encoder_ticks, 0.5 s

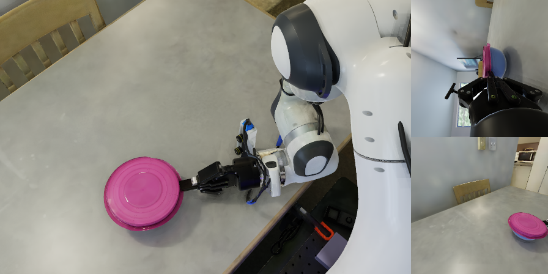R joints -28 44 -7 -140 91 84 84, 416 28 68, 57 82 0, -1 0 -100, 1. Camera 120 270 950, 34 -36 -87, -73 -69 0
1735,2549,1964,451,3083,3006,3002,1

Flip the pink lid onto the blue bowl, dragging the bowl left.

1758,2523,1993,404,3146,3041,2981,0
